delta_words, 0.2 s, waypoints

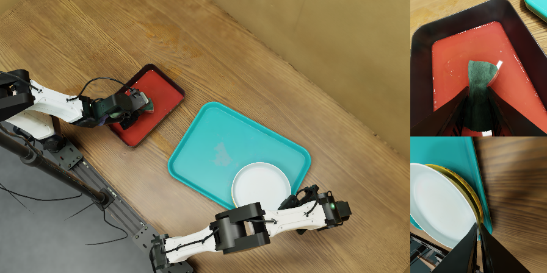R 233 1250 161, -28 94 21, 65 34 -67, 3. L -231 1275 510, 48 76 43, 54 13 -83, 31. Camera 1301, 0 95 31, 100 0 0

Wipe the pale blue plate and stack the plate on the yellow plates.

R right 0 open 18 L left 1 away 1 tipaway 0 open 19
